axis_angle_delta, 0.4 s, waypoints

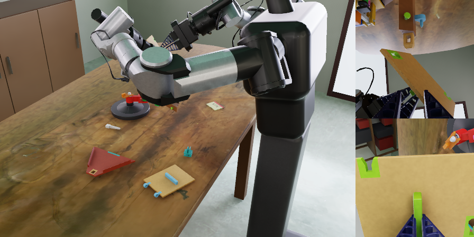R 450 -27 285, 75 37 -55, -56 -8 -82, 8. L 444 60 292, 6 -78 -62, 100 1 9, 25. Camera -241 1130 788, 40 -76 -51, -88 -47 0

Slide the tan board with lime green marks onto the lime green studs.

right position: 0.0 0.0 0.0; gripper: 0.0
left position: 0.9 -0.2 1.7; rotation: -0.17 0.81 0.56 25.3; gripper: 2.0
